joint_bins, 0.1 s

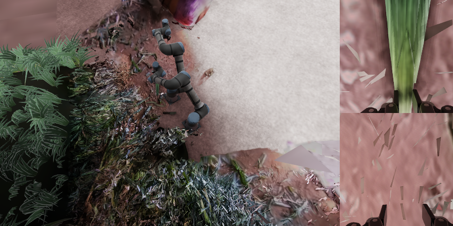R joints -197 -138 -57 -76 90 -164, -351 -933 152, 0 1 -100, 84 -54 0, 51. L joints -170 -143 -72 -42 80 -141, -30 -624 32, -14 -25 -96, 87 -50 0, 22. Camera 555 643 1993, -20 -33 -92, -85 52 0

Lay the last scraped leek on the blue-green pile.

128 128 128 128 128 128 148 128 131 128 124 129 128 0
